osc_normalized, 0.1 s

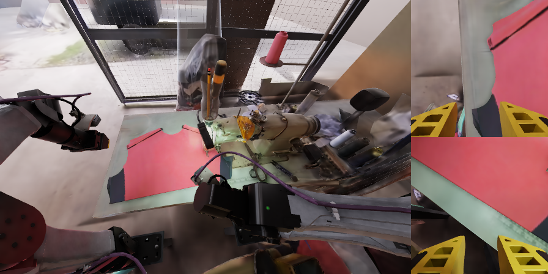R 124 -33 96, 47 32 -82, 60 -80 3, 27. L 332 347 138, 33 -4 -94, -2 -100 3, 37. Camera 13 7 561, 59 -13 -80, -15 -99 5

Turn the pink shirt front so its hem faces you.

[0.002, 0.004, 0.003, 0.000, 0.000, 0.000, 0.40, 0.003, 0.000, -0.001, 0.000, 0.000, 0.000, 0.19]
